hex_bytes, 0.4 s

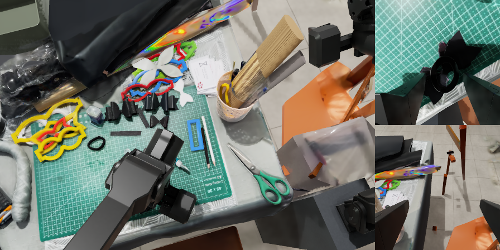R 273 502 362, -26 64 72, 94 -1 35, 86. L -76 738 74, 0 100 0, 92 0 -40, 45. Camera 778, 0 95 31, 100 0 0

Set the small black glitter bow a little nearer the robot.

800800800800800800005A3471D66C7DD8146E97CF
